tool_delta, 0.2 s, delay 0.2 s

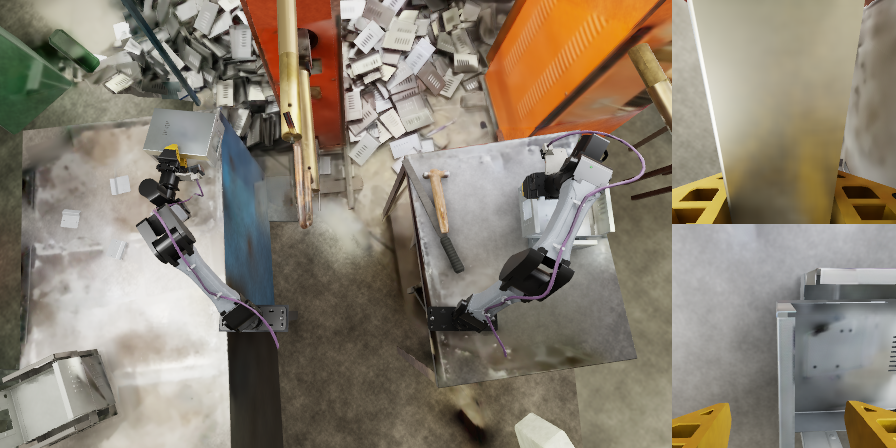R 492 1076 316, 3 99 16, 100 -3 0, 56. L -576 1213 506, 14 6 99, 0 100 -6, 34. Camera 1257, -5 98 21, 100 5 0

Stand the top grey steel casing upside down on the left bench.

R502498502503500500500 L475484491509486503466
